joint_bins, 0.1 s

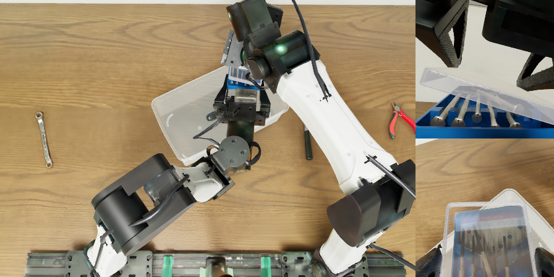R joints 29 107 105 -55 14 37, 440 -63 251, 58 3 -82, -17 -97 -16, 69. L joints -54 115 50 78 -47 3, 385 -55 226, 99 -9 14, -11 -99 10, 70. Camera 30 25 903, 31 0 -95, 1 -100 0

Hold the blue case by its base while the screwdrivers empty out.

123 121 117 139 117 136 159 128 128 128 128 128 128 162
